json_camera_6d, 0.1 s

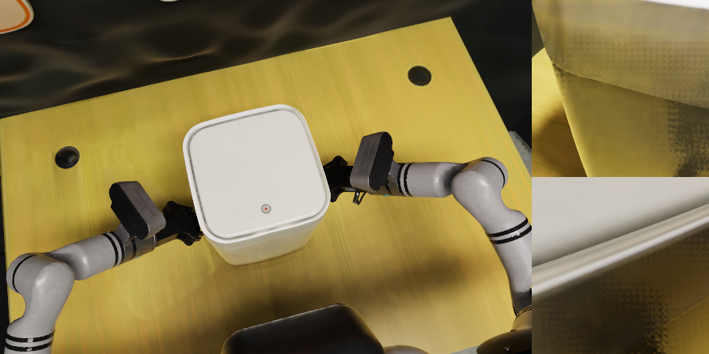R 95 3 878, -69 -1 72, 33 -89 31, 0. L -128 74 854, 57 -19 80, 61 75 -26, 0. Camera 977, 0 -34 -94
{"right": {"position": [0.095, 0.003, 0.878], "rotation": [-0.643, -0.449, -0.620, 0.328, -0.893, 0.307], "gripper": 0.000}, "left": {"position": [-0.128, 0.074, 0.854], "rotation": [0.550, -0.636, -0.542, 0.612, 0.748, -0.256], "gripper": 0.000}}

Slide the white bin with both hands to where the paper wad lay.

{"right": {"position": [0.103, 0.007, 0.873], "rotation": [-0.628, -0.461, -0.627, 0.336, -0.887, 0.317], "gripper": 0.000}, "left": {"position": [-0.104, 0.071, 0.849], "rotation": [0.543, -0.622, -0.564, 0.591, 0.760, -0.270], "gripper": 0.000}}
